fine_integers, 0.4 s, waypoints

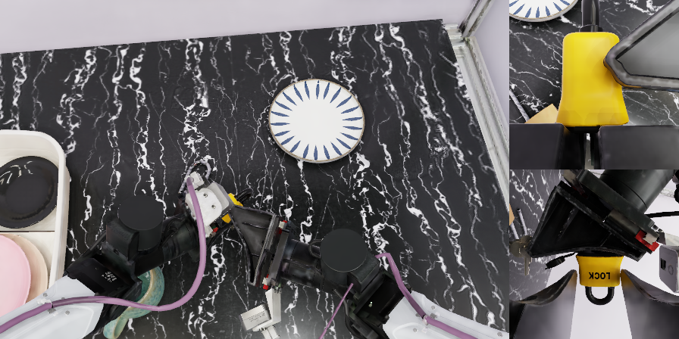R 277 -19 187, 42 89 -18, -10 24 97, 47. L 299 -1 120, 45 -80 -39, -87 -48 -1, 2. Camera 55 -33 847, 41 -2 -91, -9 -100 -1
27705,-1923,18739,2624,21317,17023,4667,29852,-85,11998,19263,-11458,12856,240

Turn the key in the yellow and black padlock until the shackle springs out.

28583,-3116,18717,3104,21351,17869,39,27759,2994,12614,20164,-11442,12162,0
